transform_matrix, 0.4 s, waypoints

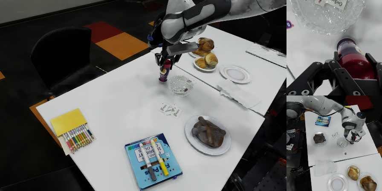R 735 -29 92, 0 0 -100, 26 97 0, 50. Camera 237 518 618, 54 -45 -71, -58 -81 7
matrix: -0.966 0.257 -0.001 0.735 0.257 0.966 -0.003 -0.029 0.000 -0.003 -1.000 0.092; gripper: 0.050

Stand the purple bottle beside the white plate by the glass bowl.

matrix: -0.967 0.254 -0.007 0.731 0.254 0.967 -0.001 -0.027 0.006 -0.003 -1.000 0.139; gripper: 0.009
